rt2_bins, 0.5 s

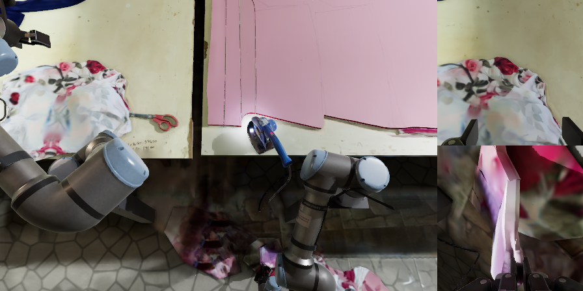R -316 -260 195, 63 -6 -77, -51 72 -47, 9. L 369 572 1313, 47 1 -88, 1 -100 0, 87. Camera -243 -12 1979, 37 1 -93, 0 -100 -1

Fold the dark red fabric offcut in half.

0 126 141 112 114 137 137 254 128 128 128 128 128 128 1
